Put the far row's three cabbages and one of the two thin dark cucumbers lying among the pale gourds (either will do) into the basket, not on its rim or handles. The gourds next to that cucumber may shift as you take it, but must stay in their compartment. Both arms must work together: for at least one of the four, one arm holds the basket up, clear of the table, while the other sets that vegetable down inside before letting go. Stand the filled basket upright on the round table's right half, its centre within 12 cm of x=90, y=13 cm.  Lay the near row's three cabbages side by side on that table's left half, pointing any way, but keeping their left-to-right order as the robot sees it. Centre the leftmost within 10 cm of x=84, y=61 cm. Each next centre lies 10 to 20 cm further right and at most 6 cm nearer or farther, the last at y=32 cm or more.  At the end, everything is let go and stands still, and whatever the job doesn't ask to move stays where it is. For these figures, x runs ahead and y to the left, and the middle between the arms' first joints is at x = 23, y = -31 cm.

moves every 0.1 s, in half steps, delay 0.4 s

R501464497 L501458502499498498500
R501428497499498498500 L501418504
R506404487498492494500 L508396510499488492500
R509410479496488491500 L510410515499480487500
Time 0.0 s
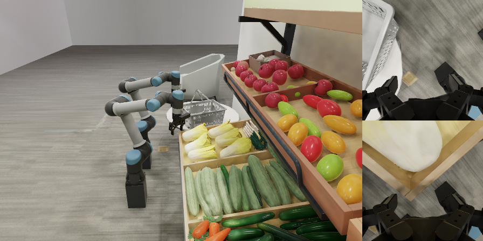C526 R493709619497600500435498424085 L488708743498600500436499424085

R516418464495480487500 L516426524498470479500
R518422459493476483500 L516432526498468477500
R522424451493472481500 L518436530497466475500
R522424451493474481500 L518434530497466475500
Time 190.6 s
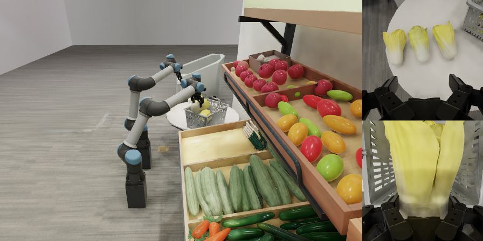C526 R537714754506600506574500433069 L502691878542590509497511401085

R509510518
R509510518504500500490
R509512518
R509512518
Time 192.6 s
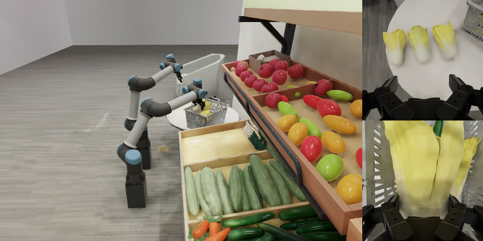C526 R542726768509598519574506433069 L502691878542590509497511401085

R500508506506502498490
R501508508507500497490
R502512510508500499490
R500512511510502498490
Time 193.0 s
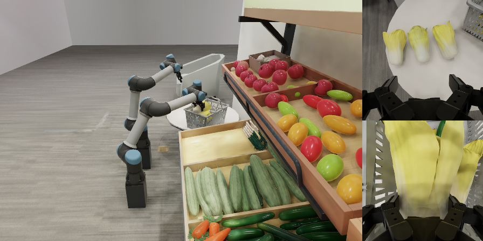C526 R542729770510597524574509433069 L502691878542590509497511401085

R501512508510502498490
R501514508509502496490
R501512508507500497490
R502506506
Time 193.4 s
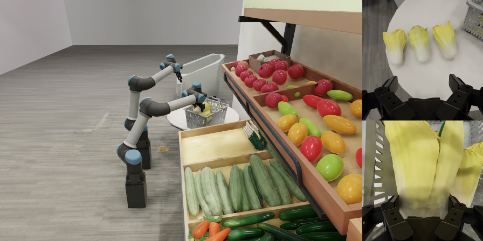C526 R542732772511596528574511434069 L502691878542590509497511401085

R501508502
R499512498502502499490
R497518499
R497518497
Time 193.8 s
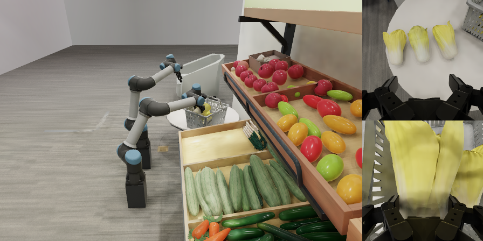C526 R543735774513594532574513434069 L502691878542590509497511401085

R497516499503500501490
R497518497
R499510498
R499510496
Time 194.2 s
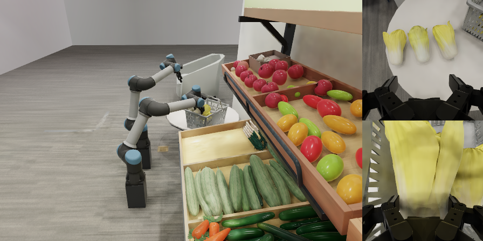C526 R542738774513594533574513434069 L502691878542590509497511401085

R500508496
R498512494
R498510494
R498510494
